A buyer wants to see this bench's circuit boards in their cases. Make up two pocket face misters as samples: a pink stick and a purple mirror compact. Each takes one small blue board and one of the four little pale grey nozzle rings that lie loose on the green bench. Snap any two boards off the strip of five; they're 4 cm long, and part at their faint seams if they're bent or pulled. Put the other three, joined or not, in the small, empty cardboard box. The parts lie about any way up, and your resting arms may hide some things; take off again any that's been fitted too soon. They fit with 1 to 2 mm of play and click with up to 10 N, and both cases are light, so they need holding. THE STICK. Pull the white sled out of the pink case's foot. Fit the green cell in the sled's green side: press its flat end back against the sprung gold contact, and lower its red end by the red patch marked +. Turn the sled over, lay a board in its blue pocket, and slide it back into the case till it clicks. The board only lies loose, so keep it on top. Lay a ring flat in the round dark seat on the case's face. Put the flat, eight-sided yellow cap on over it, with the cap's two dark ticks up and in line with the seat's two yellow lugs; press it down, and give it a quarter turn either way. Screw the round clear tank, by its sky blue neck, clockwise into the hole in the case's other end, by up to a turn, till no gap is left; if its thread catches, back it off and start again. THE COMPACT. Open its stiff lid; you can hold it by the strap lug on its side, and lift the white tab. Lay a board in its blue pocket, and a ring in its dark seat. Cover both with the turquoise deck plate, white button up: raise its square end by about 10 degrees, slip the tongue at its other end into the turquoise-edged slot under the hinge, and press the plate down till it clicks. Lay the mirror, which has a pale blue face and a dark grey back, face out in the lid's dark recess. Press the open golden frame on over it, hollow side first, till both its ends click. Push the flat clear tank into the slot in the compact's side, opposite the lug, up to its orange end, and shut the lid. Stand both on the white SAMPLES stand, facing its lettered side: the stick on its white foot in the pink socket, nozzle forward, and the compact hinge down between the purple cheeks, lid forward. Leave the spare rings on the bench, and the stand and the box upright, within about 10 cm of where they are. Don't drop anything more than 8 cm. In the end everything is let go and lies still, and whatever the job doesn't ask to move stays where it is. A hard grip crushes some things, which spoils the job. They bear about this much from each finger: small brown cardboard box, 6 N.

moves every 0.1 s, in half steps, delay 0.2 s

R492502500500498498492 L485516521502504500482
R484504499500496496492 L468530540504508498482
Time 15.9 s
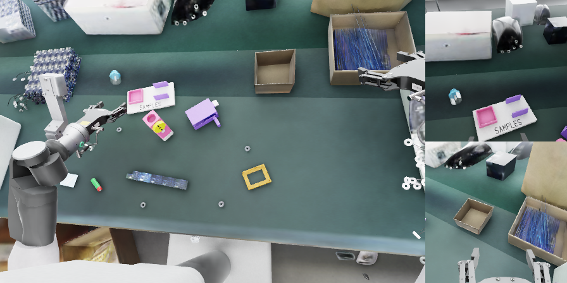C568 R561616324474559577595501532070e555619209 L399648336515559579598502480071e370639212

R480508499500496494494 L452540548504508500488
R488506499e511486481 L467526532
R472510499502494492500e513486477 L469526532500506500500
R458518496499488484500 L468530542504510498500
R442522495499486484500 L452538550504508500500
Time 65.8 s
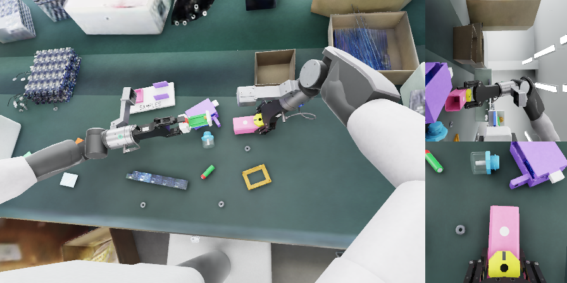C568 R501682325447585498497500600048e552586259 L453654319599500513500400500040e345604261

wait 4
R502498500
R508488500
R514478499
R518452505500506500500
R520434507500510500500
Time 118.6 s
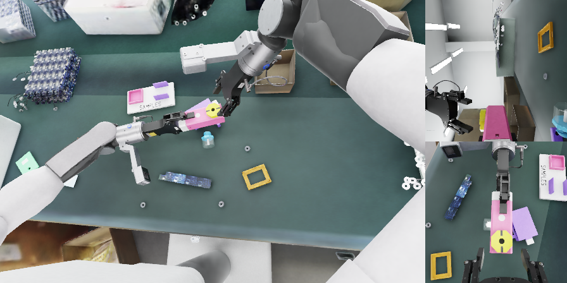C568 R478639323446584493485499599055e551562261 L460654321599499515500600501040e354621254

R496506498
R492510498
R486518497
R484522497
R488520495
R490518494
R492516496
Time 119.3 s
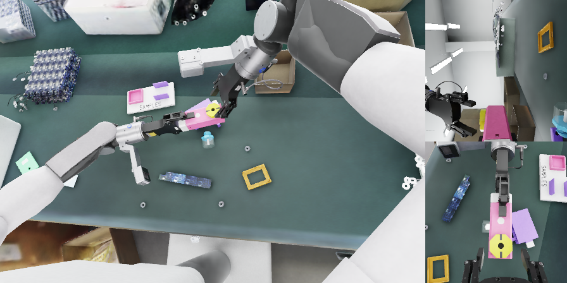C568 R475642323445583493485499599055e550563262 L460654321599499515500600501040e354621254

R492514494
R494510496
R494510496
R494512496
R494512496
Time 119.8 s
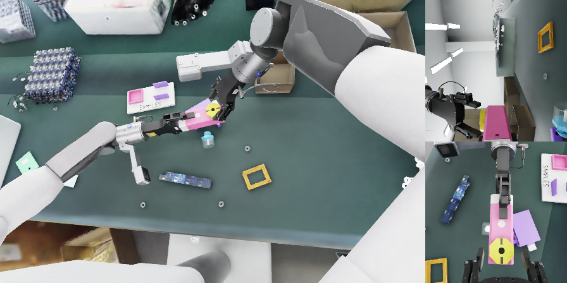C568 R474645323445583493485499599055e550564263 L460654321599499515500600501040e354621254

R496510496e492492506
R496508496e492492504
hold
hold
hold
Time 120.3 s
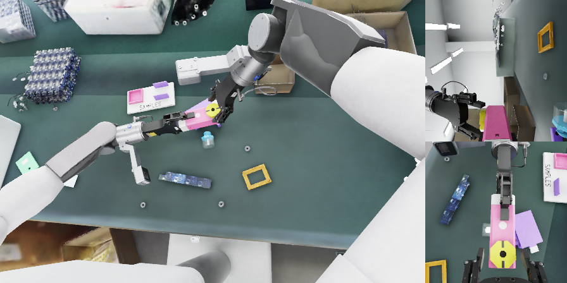C568 R473647323445583492485499599055e549564263 L460654321599499515500600501040e354621254

hold
R498500500500500500469
R500500500500500500469
R500500500500500500480
R500500500500500500488
R500500500500500500488
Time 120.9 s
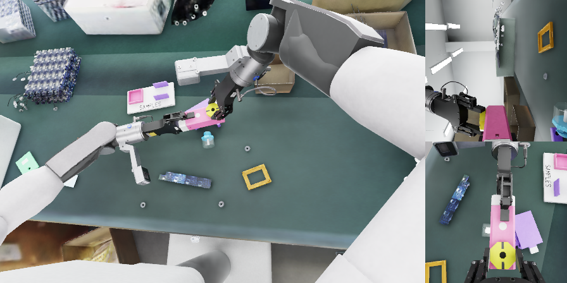C568 R473647323446584492485499599037e549564263 L460654321599499515500600501040e354621254

R500500500500500500488
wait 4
R500500500500516500490
R500500500500532500490
R502498498500538502490
R502498498500538502490
R500498498500536500490
R500498500500538500490
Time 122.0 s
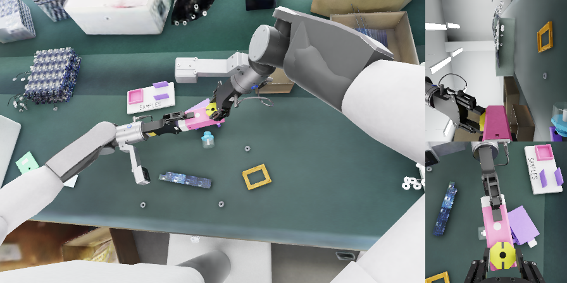C568 R473647323445583505508499600037e553564259 L460654321599500515500600501040e354621254

R500498500502538500490e527524471
R502500498502536500490e525530471
R500500496500538502490
R500500498500538502490
R500500498500536502490
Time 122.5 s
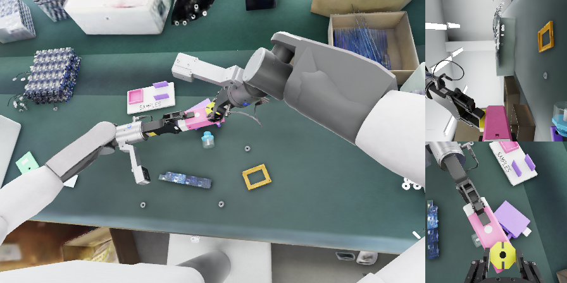C568 R473647324451583524542499591037e559568252 L460654321599499515501600501040e354621254

R500500498500536502490
R500500498500538500490
R498500498502538500490
R498502498502536500490e498530502
R498502498500536502490e494530506
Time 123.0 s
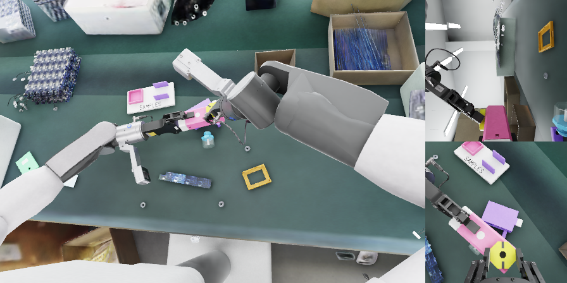C568 R473646323463583542574499568037e561573250 L460654321599499515501600501040e354621254

R498502500500538502490
R498502500500538500490
R496500500502538500490
R496500500502536500490
R496500500500536502490
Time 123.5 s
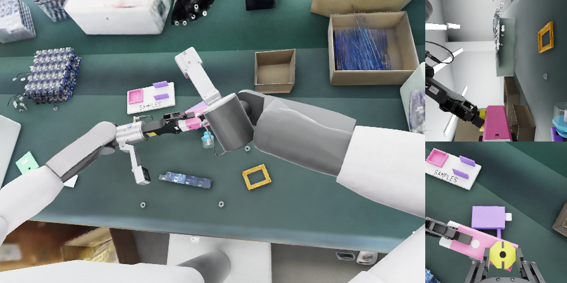C568 R474647323478583551591499541037e559578253 L460654321599499515500600501040e354621254

R498500502500538502490
R498500502502522500490
R496500502
hold
hold
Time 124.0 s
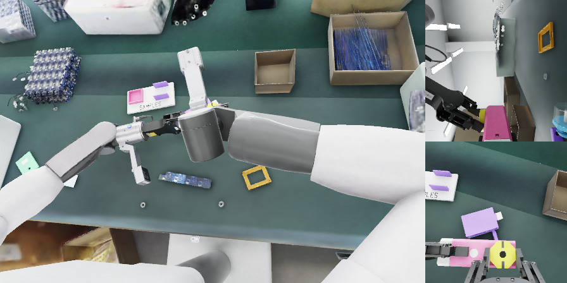C568 R474647323492582556599499515037e553581259 L460654321599499515501600501040e354621254

R500498502
R500496502
R500492502
R500488500
R500486502e500474504
R500484502e500472504
R502484502
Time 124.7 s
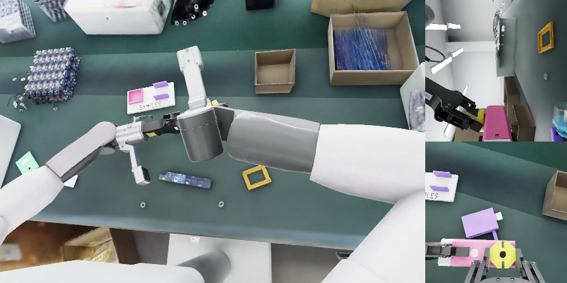C568 R474646323492583556599499515037e553580259 L460654321599499515501600501040e354621254

R498486500
R500488500
R500486500
R500486500e500478502
R500488500e500476502
